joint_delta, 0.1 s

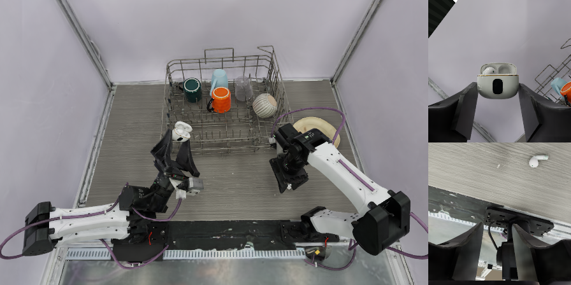R joints 28 69 57 -77 -4 11, 126 -221 132, 0 8 -100, 28 -96 -7, 42. L joints -73 42 18 63 -33 84, 180 120 373, 70 -48 53, 10 -67 -73, 54. Camera -172 10 941, 51 2 -86, -1 -100 -3

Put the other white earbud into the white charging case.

R558512471547540242501 L500500500500500500489
